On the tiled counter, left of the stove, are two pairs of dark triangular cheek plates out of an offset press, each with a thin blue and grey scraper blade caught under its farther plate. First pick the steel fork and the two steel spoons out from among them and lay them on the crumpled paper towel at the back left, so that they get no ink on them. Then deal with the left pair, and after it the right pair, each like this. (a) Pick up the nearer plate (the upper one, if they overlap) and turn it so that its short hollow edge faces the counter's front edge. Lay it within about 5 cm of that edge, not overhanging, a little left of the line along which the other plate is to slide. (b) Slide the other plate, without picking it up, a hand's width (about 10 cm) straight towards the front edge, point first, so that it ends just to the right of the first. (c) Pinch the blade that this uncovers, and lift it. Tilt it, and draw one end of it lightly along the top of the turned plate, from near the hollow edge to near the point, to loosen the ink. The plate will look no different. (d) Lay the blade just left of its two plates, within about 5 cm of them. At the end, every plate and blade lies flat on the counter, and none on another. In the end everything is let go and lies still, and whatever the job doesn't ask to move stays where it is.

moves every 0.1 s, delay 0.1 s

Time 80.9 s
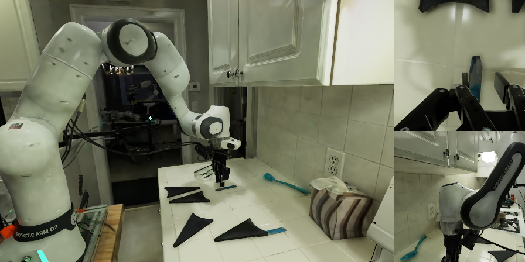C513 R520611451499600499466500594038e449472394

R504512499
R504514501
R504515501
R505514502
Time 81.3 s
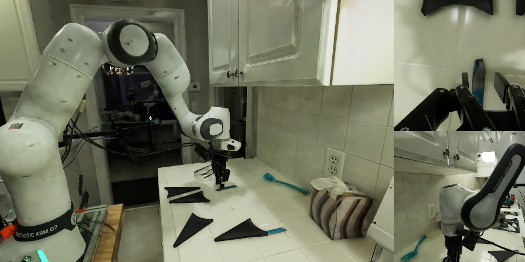C513 R520612450499600499466501594038e449473394

R507512503
R507510503
R508509504
R508509504
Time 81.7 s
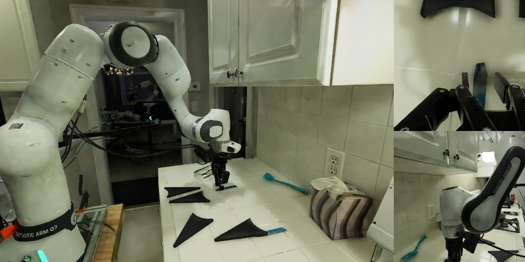C513 R519614450498600498466501594038e450474395

R508509504
R508509504
R508509504
R508508504
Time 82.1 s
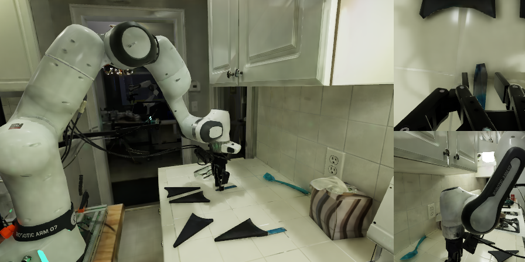C513 R519615450498600499466501594038e450474395

R507507503
R507505503
R507504504
R506503503
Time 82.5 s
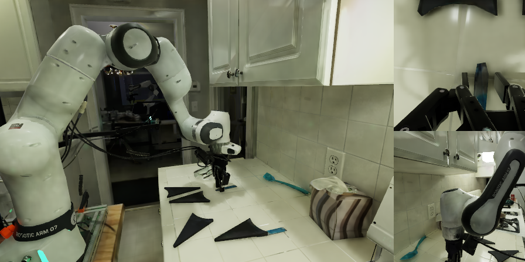C513 R520616450499600499467500594038e451475395

R504503502
R502502501
hold
hold
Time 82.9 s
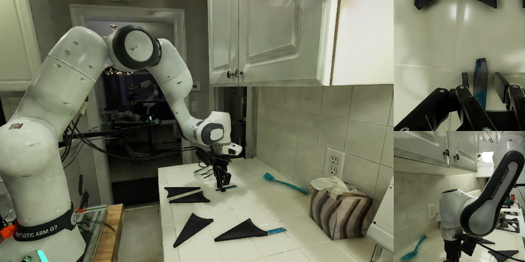C513 R521617451500600500468500595038e451476396

hold
hold
R499501499500500500463
R499501499500500500463
R499501499500500500466
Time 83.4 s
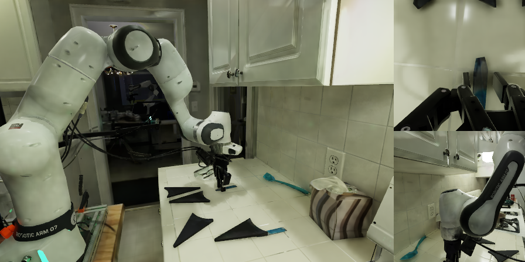C513 R522616451500600500468500595029e451476396

R498500498500500501476
R497501498500500501483
R497501498500500501484
R497501498500500501484
R497501498
R497501498
R497501498
R497501498
R497501498
R497494498
R497488498
R491474497499500502490
R484461497498500504490
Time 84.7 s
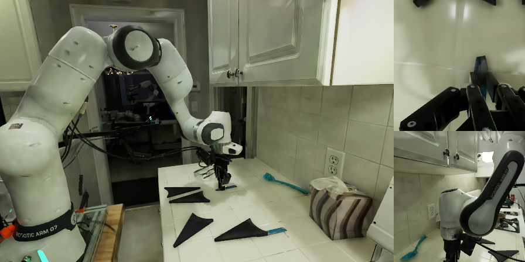C513 R522616451500600500468500595017e451475395

R465448496497501509490
R449439495496502513490
R426444493495504519490
R410452491494505522490
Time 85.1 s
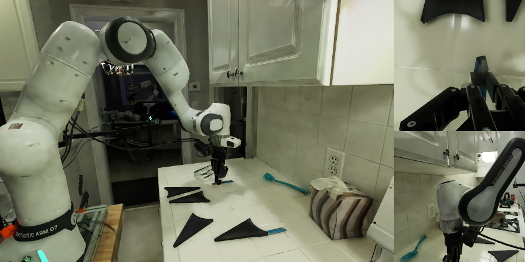C513 R516607451493600497469501595017e447471393

R399467489494505525490
R395477488494506526490
R395484488494506527490
R396486488494506527490
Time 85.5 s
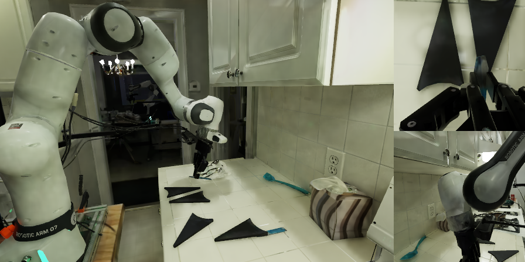C513 R490600449469595491473501596017e441464391

R402486489495506525490
R408485490496505524490
R424486492497505520490
R438487493498504516490
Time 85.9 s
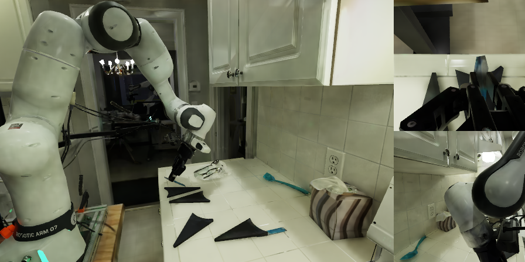C513 R463600446447584487478501597017e439463391

R458491496499503511490
R472494498500503507490
R482495500501502505490
R487495501501502504490
